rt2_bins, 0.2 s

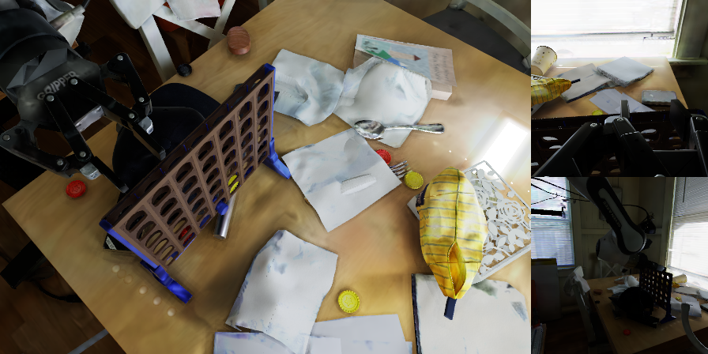R 646 118 264, 95 -3 -32, -4 -100 -1, 43. Camera 838 71 548, -28 36 -89, 78 62 1

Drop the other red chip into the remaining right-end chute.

0 117 127 136 131 135 122 131
